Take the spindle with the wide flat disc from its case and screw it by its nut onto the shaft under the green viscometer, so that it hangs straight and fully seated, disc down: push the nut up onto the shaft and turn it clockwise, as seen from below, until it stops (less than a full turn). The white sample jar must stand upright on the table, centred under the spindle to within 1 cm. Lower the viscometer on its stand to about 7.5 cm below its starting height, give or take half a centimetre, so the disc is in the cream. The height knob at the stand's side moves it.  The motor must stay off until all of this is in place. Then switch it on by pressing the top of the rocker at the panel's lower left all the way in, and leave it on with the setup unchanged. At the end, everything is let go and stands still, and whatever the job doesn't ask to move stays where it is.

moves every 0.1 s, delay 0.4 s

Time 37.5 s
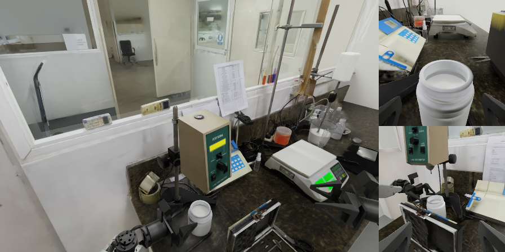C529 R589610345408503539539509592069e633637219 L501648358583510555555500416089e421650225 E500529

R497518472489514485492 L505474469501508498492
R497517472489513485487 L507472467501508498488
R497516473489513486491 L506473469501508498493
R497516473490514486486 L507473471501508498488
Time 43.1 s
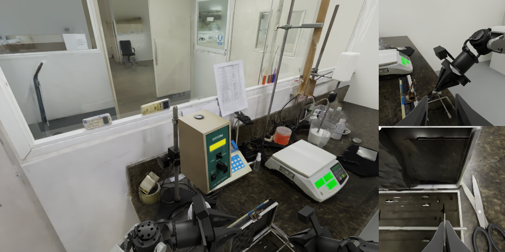C529 R578643334460566563585500553002e659610210 L531609323599499517517500401031e423650229 E500529

R491489499487501521499e502495504
R490489498487501522499e507488507
R493487499488501520498
R494486501489501519499
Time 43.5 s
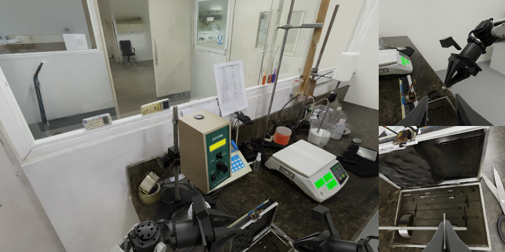C529 R575637326445565553581528551002e663602207 L531609323599499517517500401031e423650229 E500529

R490488499488501521499e503493506
R489489498487501522498e506488507
R493488499488501519498
R494484501489501520498
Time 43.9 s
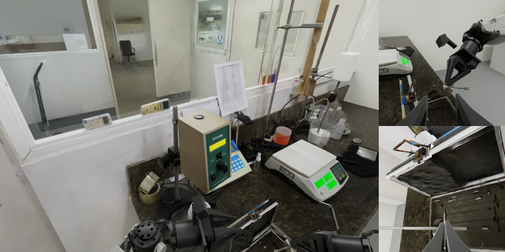C529 R571632325427554542568560542002e664601208 L531609323599499517517500401031e423650229 E500529

R490487498488500521498e500498505
R489489497487501522498e502496506
R493488499488501519498
R492483503489501520498
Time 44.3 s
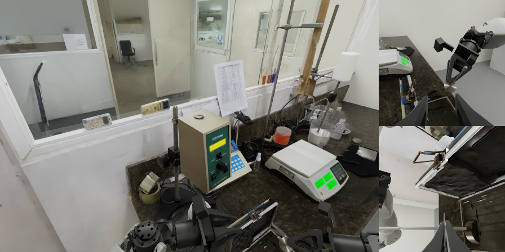C529 R566628324414536535547584528002e664601209 L531609323599499517517500401031e423650229 E500529

R488487501488501521498
R479490503491501515498e493512510
R473490507496500508498e493511516
R469486514
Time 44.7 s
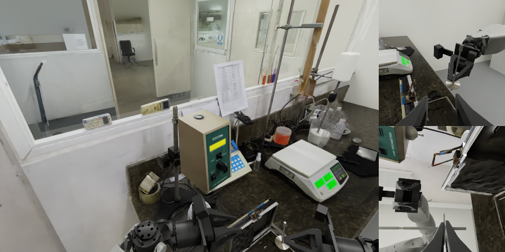C529 R562623323406515531519598510002e663602210 L531609323599499517517500401031e423650229 E500529

R465480518503501501498
R475485510
R489491502
R500496501
